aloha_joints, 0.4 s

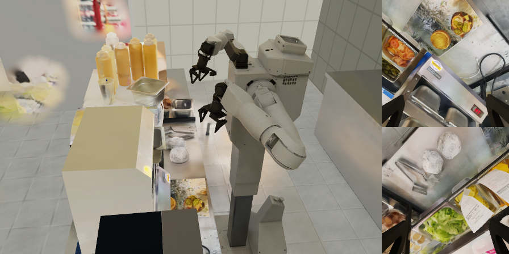R joints 21 -92 -49 151 -10 -13 92, 291 -248 549, 30 5 -95, 62 75 23, 89. L joints -20 93 49 -151 10 16 92, 292 245 551, 30 -3 -95, -64 74 -22, 89. Camera 529 1580 1467, -9 -82 -56, -99 11 0
[-0.356, 1.622, 0.849, -2.631, 0.177, 0.278, 1.607, 0.99, 0.365, -1.605, -0.854, 2.630, -0.181, -0.230, 1.597, 0.99]

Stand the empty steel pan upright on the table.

[-0.356, 1.622, 0.849, -2.631, 0.177, 0.278, 1.607, 0.99, 0.365, -1.634, -0.856, 2.615, -0.190, -0.318, 1.547, 0.99]
